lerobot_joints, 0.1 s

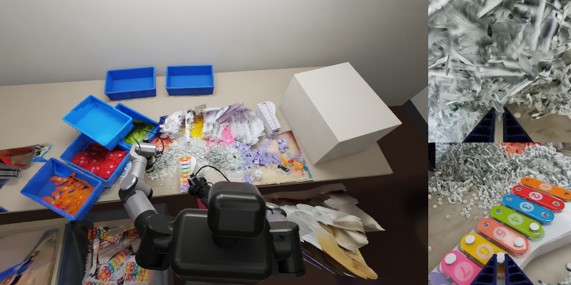R joints -35 -13 71 -84 24 32 -30, 361 182 47, 60 67 -43, 74 -67 -1, 10. L joints -51 46 -35 -39 52 77 135, 411 462 14, -5 16 -99, -70 -71 -8, 10. Camera -49 38 1284, 48 0 -88, 4 -100 2
{"right_j1.pos": -35.5, "right_j2.pos": -12.7, "right_j3.pos": 70.7, "right_j4.pos": -83.9, "right_j5.pos": 23.6, "right_j6.pos": 31.9, "right_j7.pos": -29.6, "right_grip.pos": 9, "left_j1.pos": -50.5, "left_j2.pos": 46.3, "left_j3.pos": -34.8, "left_j4.pos": -39.2, "left_j5.pos": 52.2, "left_j6.pos": 76.7, "left_j7.pos": 134.6, "left_grip.pos": 10}

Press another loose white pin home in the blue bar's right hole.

{"right_j1.pos": -35.5, "right_j2.pos": -12.5, "right_j3.pos": 70.7, "right_j4.pos": -83.3, "right_j5.pos": 23.8, "right_j6.pos": 31.5, "right_j7.pos": -29.6, "right_grip.pos": 0, "left_j1.pos": -50.9, "left_j2.pos": 46.2, "left_j3.pos": -34.8, "left_j4.pos": -38.1, "left_j5.pos": 52.3, "left_j6.pos": 76.5, "left_j7.pos": 134.8, "left_grip.pos": 0}
